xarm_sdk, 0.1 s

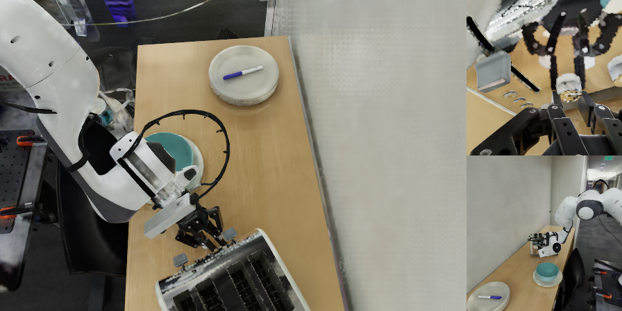R 672 -229 50, 58 -59 -56, -80 -30 -52, 27. Camera 701 -424 926, 3 45 -89, 100 -6 0
arm.set_servo_cartesian([672.4, -228.5, 50.1, -136.8, -40.1, -100.8])
arm.set_gripper_position(256)

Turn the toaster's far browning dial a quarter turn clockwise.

arm.set_servo_cartesian([674.6, -228.6, 51.2, -126.4, -34.2, -107.1])
arm.set_gripper_position(2)
